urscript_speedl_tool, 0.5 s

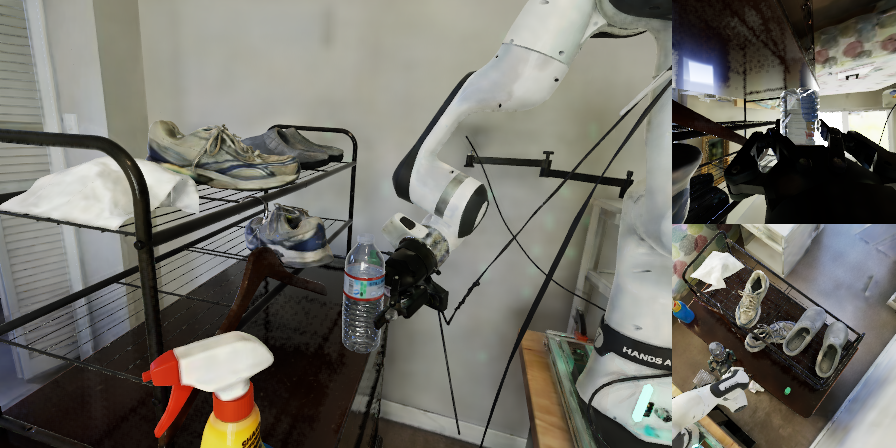R 57 312 545, -64 37 -67, 72 -3 -70, 62. Camera 443, 1 28 96, 100 -5 0

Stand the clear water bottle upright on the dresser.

speedl(in_tool([0.035, -0.003, 0.092, 0.01, 0.00, 0.00]), a=5)
rq_move(189)
